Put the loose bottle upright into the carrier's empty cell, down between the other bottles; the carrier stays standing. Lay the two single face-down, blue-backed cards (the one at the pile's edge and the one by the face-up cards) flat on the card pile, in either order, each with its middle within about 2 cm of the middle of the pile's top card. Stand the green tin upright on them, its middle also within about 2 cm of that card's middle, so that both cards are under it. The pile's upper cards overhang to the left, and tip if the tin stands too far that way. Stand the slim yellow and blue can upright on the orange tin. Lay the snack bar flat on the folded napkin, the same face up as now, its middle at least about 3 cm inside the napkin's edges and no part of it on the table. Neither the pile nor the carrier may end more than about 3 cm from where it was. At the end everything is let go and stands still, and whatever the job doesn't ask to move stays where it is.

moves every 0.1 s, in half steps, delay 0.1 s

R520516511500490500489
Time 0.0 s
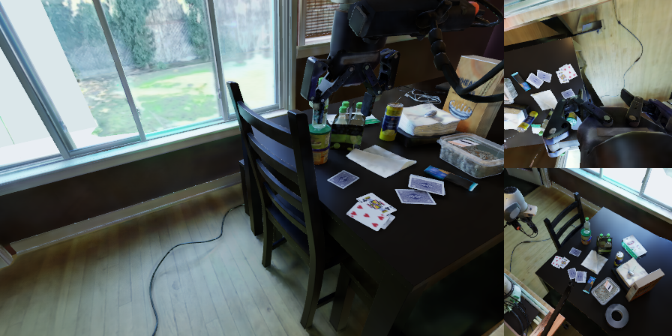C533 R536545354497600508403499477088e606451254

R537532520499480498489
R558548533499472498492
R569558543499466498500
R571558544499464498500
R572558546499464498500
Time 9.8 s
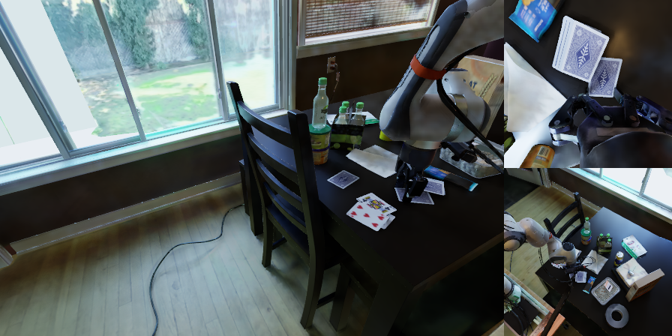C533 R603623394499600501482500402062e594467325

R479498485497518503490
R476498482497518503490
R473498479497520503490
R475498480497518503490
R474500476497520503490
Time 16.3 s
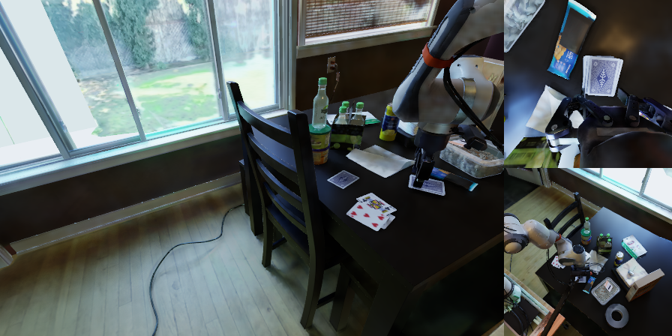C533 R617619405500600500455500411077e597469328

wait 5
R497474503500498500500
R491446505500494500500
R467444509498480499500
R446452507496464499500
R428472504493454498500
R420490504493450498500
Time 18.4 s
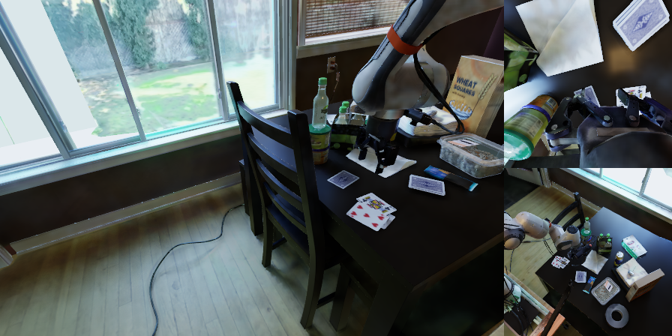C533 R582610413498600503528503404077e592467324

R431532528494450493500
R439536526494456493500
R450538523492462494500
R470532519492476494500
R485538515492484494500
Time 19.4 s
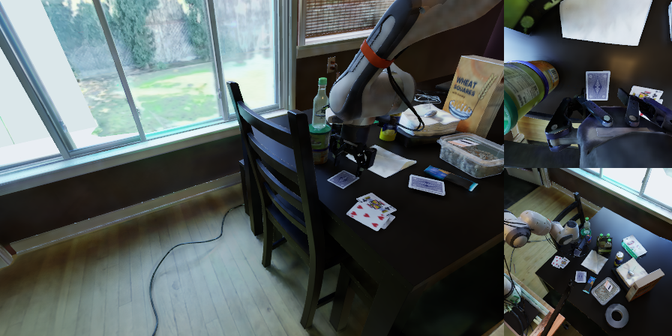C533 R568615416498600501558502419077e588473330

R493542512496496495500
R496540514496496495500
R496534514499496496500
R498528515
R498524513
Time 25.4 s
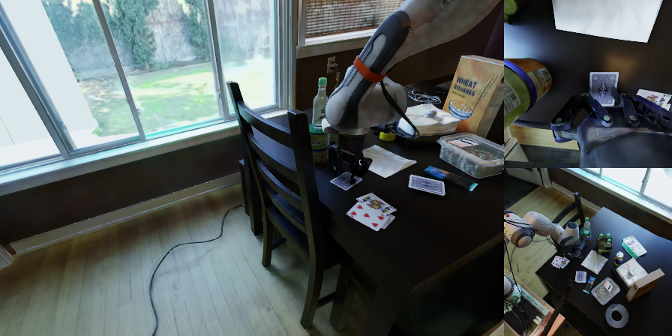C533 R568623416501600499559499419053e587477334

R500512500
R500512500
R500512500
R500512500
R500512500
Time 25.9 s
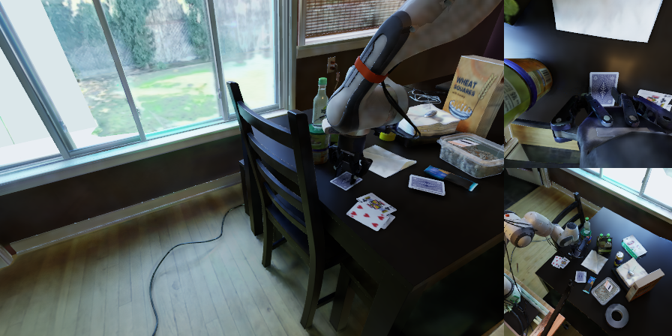C533 R568623416501600500559500419053e587476333

R500512500
R500512500
R500512500
R500512500
R500512500
R500512500
R500512500
R500512500
R500512500
R500500500
R500488500
R498460507499500502525
R494434516499500502525
R494448516499500502522
R494468514498500501513
R493494510
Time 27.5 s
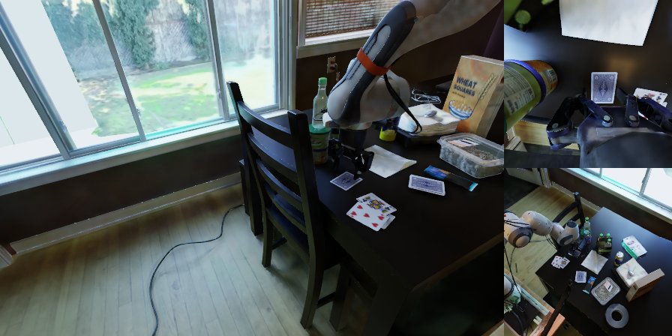C533 R568618417500600501559501419075e587475332

R493510506
R493518506
R492522509
R493524510
R492522515
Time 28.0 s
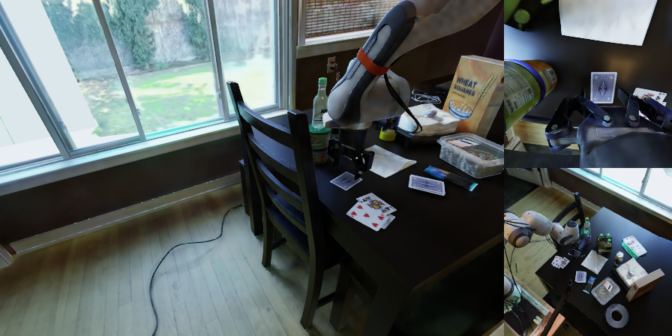C533 R568619416500600500559500419077e587475332

R491516519
R490512522
R490508524
R489506526
R489504526
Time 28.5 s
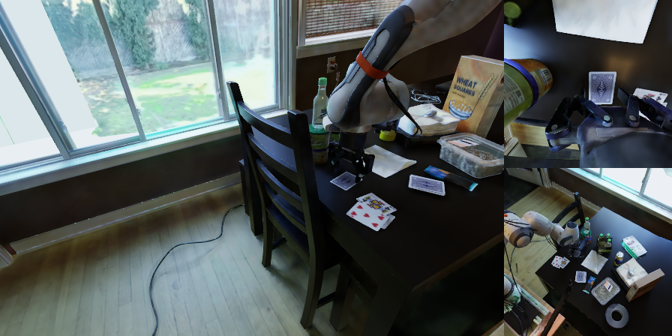C533 R568621415501600499559499419077e587476333

R489504526
R492506521
R496506514
R500504506
hold
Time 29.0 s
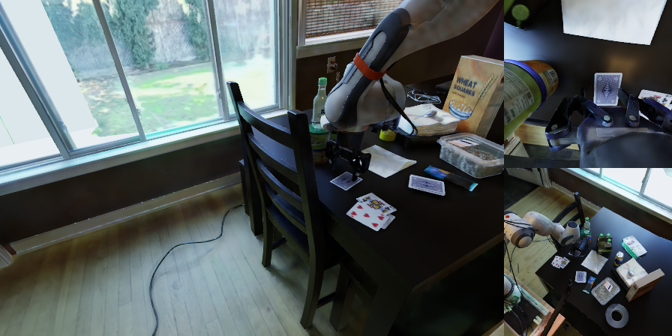C533 R567621419500600500559500419077e587477334

hold
R499496496
R499496496
R501496496
R501496496
R503496495
R503496495
R501496496
R501496498
R501496498
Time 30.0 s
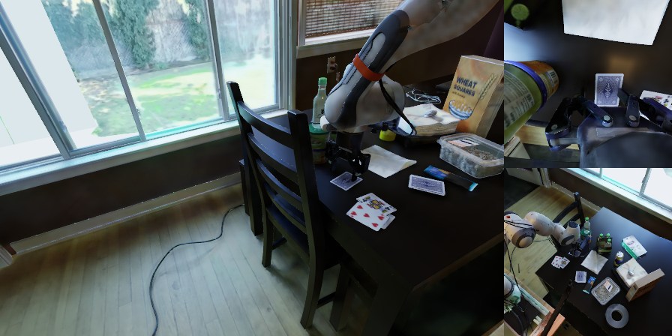C533 R567622419500600500559500419077e587478335

R501496498
R502496499
R502496499
R502496499
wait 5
R504502493
R507504490
R510506485
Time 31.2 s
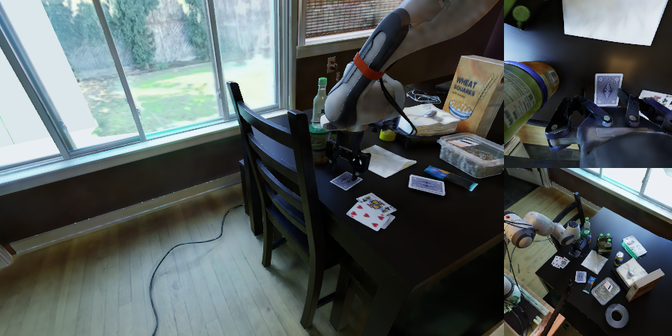C533 R567621419500600500559500419077e587477334

R513508482
R510506485
R505506490
R503508495
R499510498
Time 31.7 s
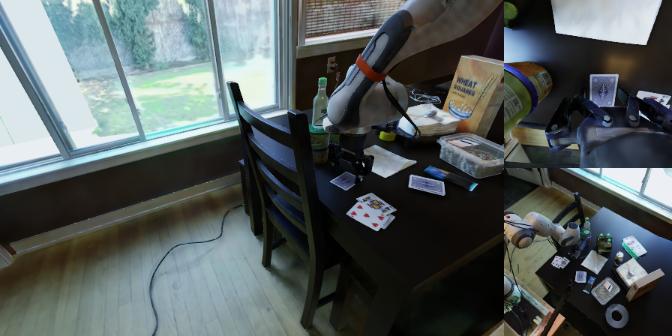C533 R569622416501600498558498419077e588477334

R500512500
R499516502
R499518504
R497522505
R498524507
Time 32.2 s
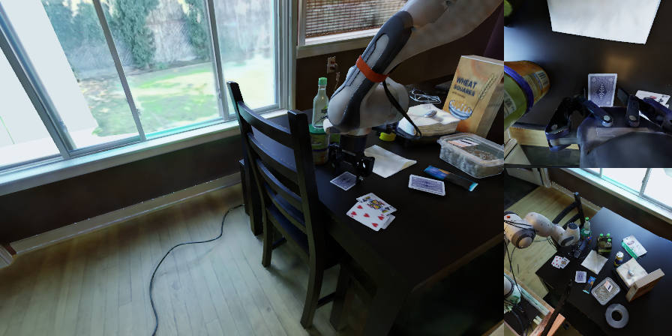C533 R569623415501600497558497419077e588477334

R498528509505500503500
R496530509505500503500
R497532511507500502500
R495534512507500502500
R495536512507500502500
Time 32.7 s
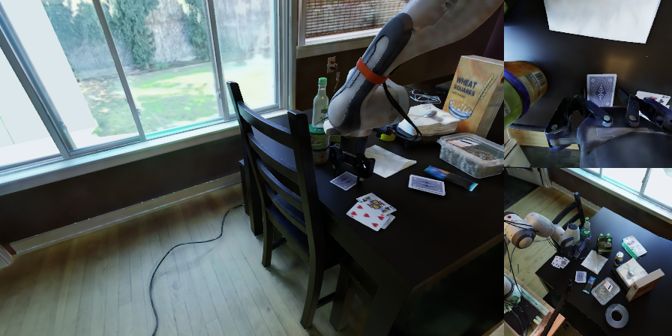C533 R569624415501600497558497419078e588477335

R500500500500500500500
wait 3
R500500500502500501500
R500500500505500503500
R498500501505500503475
R498500501505498503475
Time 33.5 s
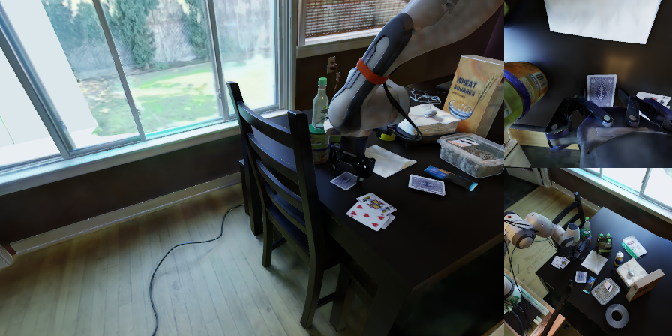C533 R570624415501600498558498419076e588477335

R496500499505498503478
R499506496504498501488
R500510494
R499512496
R499510496
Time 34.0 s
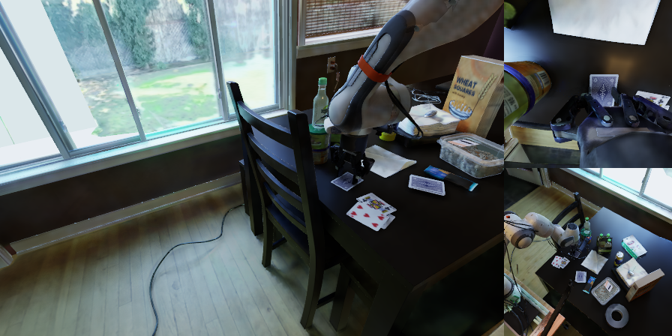C533 R569623416500600499559499419053e588477334

R499512496
R499512496
R499512496
R499512496
R499512496
R499512496
R499512496
R499512496
R499512496
R499512496
R499512496
R499512496
R499512496
R499500498
R500488500
R497460503501500502525
R495432506501500502525
R495448506500500500522
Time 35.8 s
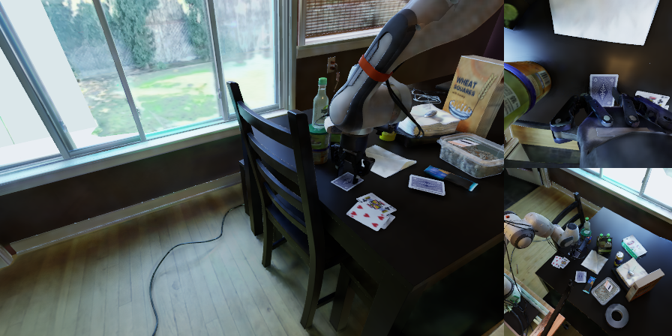C533 R569621416500600500559500419060e588476333

R496470501498500501513
R497496497
R496514495
R495520497
R495522504
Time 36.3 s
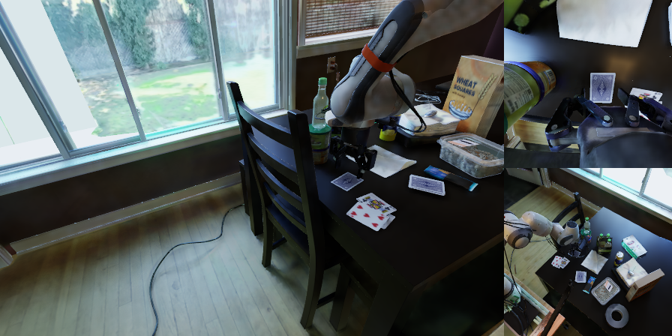C533 R570617416500600500559500419077e589473331

R494524508
R495526510
R494520514
R492516517
R491510519
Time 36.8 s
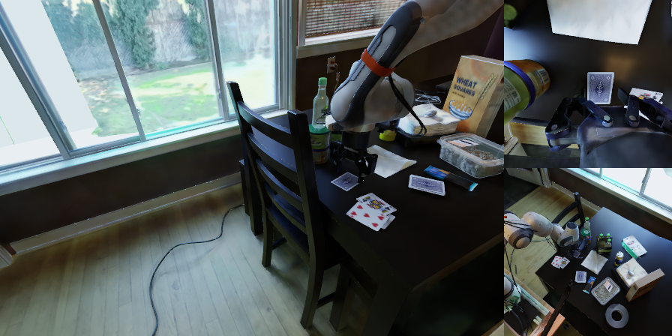C533 R570620414500600498559498419077e589474332

R492508521
R492508521
R492508521
R493508521
R494508516
R497506511
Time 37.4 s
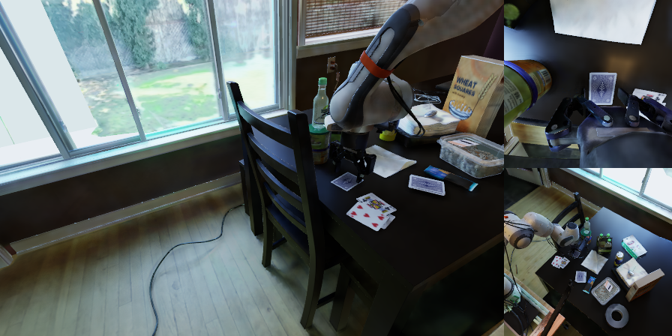C533 R569621415500600499559499419077e589475333

R498504507
hold
hold
R499496498
R501496496
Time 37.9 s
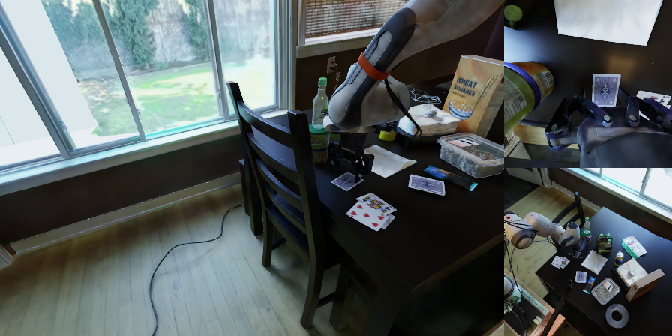C533 R569621417500600500559500419077e589476334

R501496496
R501496496
R501496496
R501496496
R501496496
R501496496
R501496496
R501496496
R501496496
R501496496
R501496496
R504500493
R507506488
R507506488
R506510492
R503510497
R502512499
R501514502
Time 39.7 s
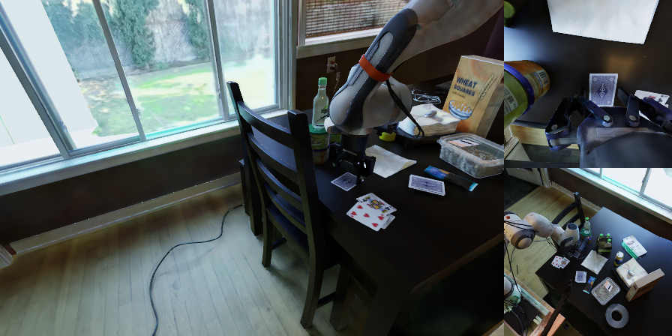C533 R569622415500600499559499419077e589476334

R501518504
R501520504
R500524506
R500526506
R500530508
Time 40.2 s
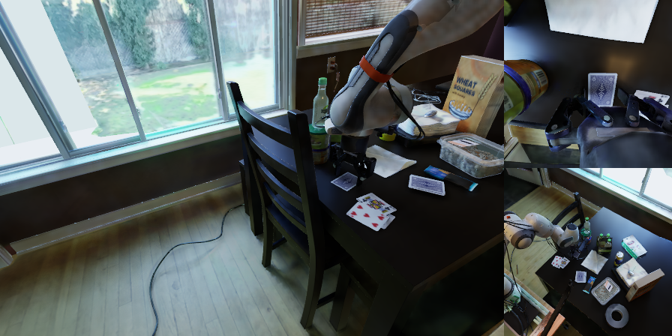C533 R569623414500600499559499419077e589476334

R500532508
R500532508
R498532509
R500500500
hold
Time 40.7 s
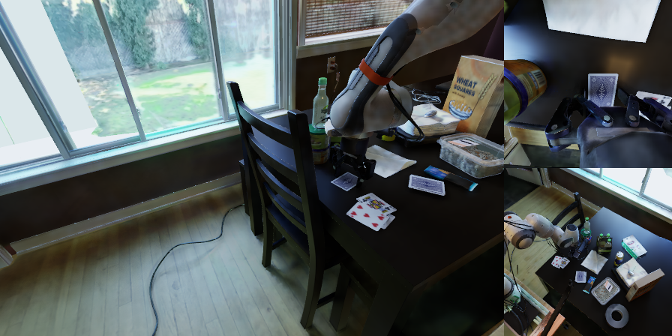C533 R569624414500600499559499419078e589477334

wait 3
R500498500
R501498502502502499475
R501498502502502499475
R500500500500500500478
R503504497500500500488
R501508498498500501493
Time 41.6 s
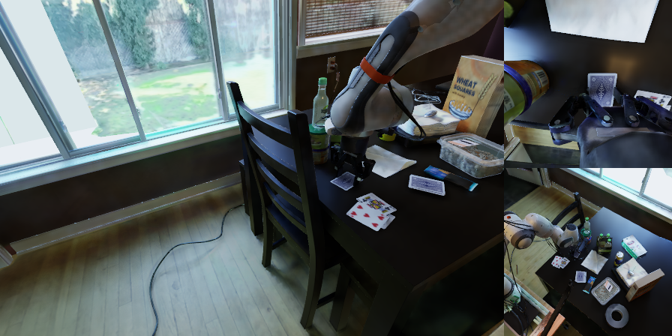C533 R569623415500600500558500419060e589476333

R501506498500500500493
R501506498500500500493
R501506498
R501506498
R501506498
R501506498
R501506498
R501506498
R501506498
R501506498
R501506498
R501506498
R501506498
R501506498
R506480498
R510452497
R521424494500504500490
R529396494498510501490
R549402484498524499490
R564418475496536499490
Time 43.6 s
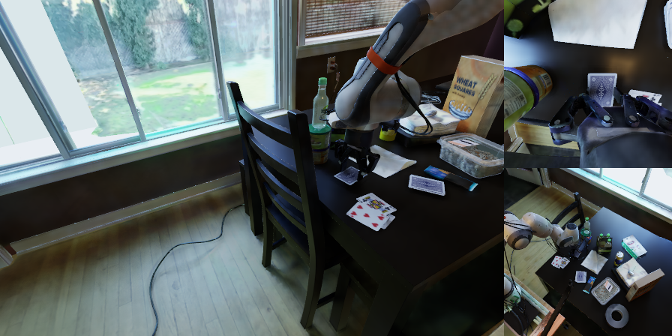C533 R573616415500600501556501417060e591472330

R574448468496544501490
R578472467496550501490
R577484470497552503490
R572486475497552503490
R569486480499552502490
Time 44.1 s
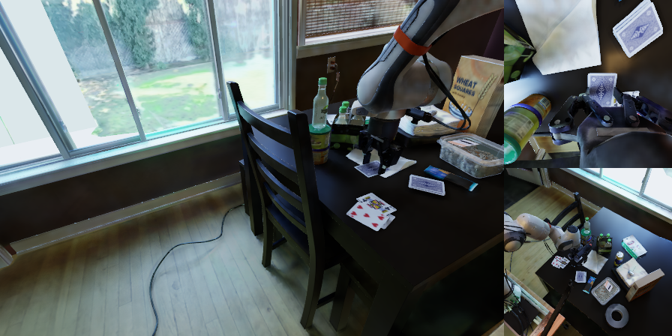C533 R588610410501600500531499405060e595466324

R568484482501554502490
R566484485503554503490
R567482487503554503490
R569482486505554503490
R569482488505554503490
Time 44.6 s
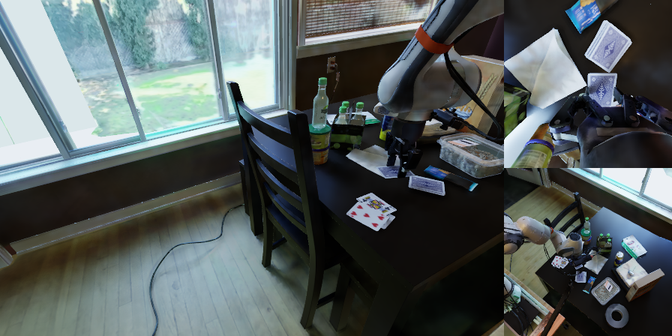C533 R602611406501600498498498400060e598465322

R569482488505554503490
R569484488505552503490
R568486491505552503490
R566488491505552503490
R545488497503538503490
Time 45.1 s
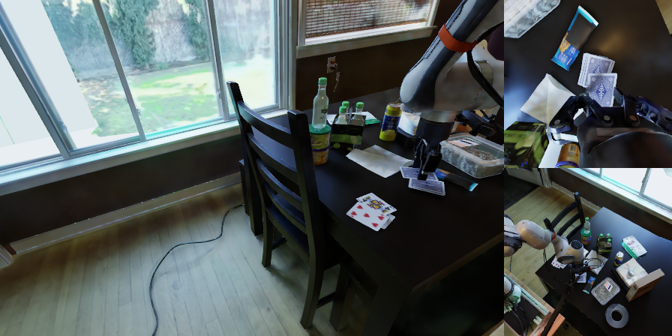C533 R617611402501600498466499406060e601464321

R532500503503530503490
R521508507505524503490
R517516508505520503490
R513514511504514501490
R508518514502510501490
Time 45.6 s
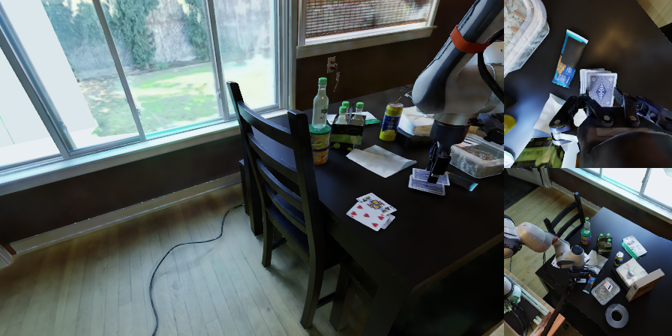C533 R623613399500600498451499413060e603464321

R503520518502506501490
R502520520
R502520522
R501520525
R499520525
